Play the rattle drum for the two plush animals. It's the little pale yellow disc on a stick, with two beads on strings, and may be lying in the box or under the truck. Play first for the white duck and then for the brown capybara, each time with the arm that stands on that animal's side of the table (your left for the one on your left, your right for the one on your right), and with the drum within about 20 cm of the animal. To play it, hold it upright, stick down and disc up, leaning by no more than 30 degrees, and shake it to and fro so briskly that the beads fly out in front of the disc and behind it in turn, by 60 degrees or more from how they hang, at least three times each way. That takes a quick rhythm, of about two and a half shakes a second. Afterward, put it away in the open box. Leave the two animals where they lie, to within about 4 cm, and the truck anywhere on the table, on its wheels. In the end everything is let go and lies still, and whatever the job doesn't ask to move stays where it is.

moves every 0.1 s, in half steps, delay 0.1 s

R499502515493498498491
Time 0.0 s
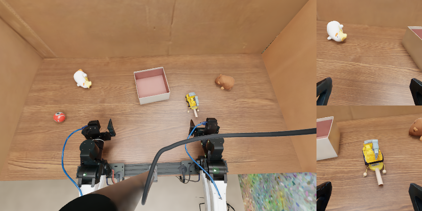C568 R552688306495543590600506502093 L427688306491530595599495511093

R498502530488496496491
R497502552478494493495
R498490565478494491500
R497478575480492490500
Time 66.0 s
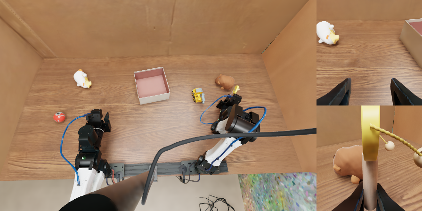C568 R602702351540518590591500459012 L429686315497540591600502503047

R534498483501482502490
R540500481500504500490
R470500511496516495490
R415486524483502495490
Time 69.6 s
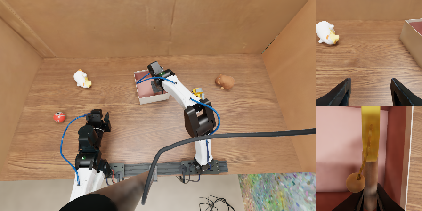C568 R500702362502595530596490526012 L429686315497540591600502503047

R473542525480510516490
R481532519485510512490
R491512516491508510490
R497508514494506508490
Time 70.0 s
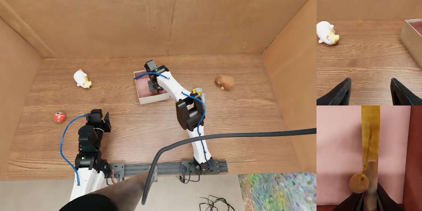C568 R496711364500598520597495523012 L429686315497540592600502503047

R500506511498504507490
R500508513498504505490
R500512513
R500514513
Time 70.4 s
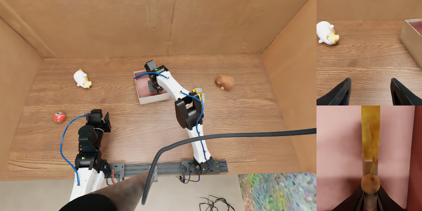C568 R496713365499598519598497522012 L429686315497540592600502503047

R501510515
R501506515500502506490
R502510512498502505490
R503510509
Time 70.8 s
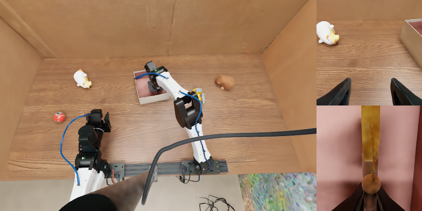C568 R496715365499598519598497521012 L429686315497540592600502503047

R503508509
R503508508
R503508508
R505508507
R505508507
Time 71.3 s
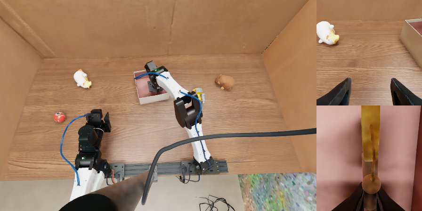C568 R495715366498598519598498521012 L429686315497540592600502503047

R504508505
R503508501
R501508497
R501508496
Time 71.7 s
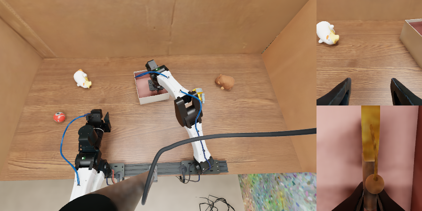C568 R496715367497598519598499520012 L429686315497540592600502503047

R502506495
R502506495
R502506495
R501506496
R501504496
R501504496
R501504497
R501504497
R501504497
R501504497
R501504497
R499504498
R501504497
R501504497
R501502497
R490508495
R476514494
R465518491
R455526488
